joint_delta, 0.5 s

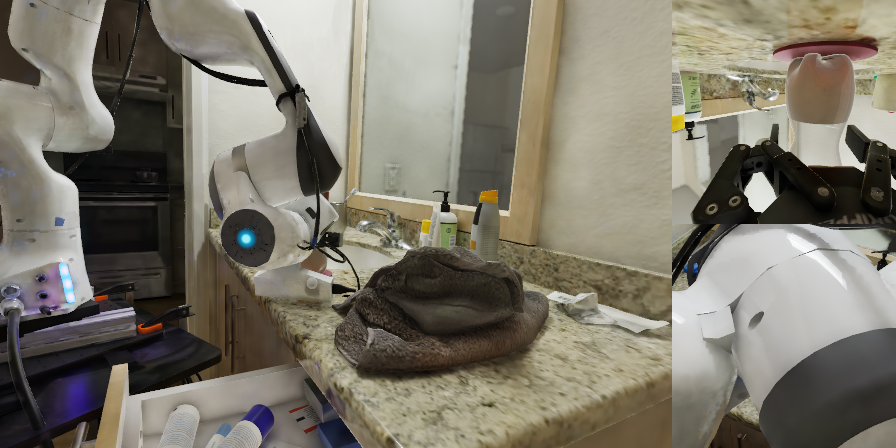R joints -79 28 7 -131 78 98 -160, 373 -334 80, 89 43 -16, -43 90 0, 74. Camera -217 -819 216, 80 58 -14, 59 -80 4

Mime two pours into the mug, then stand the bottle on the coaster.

R477473458501451454522499
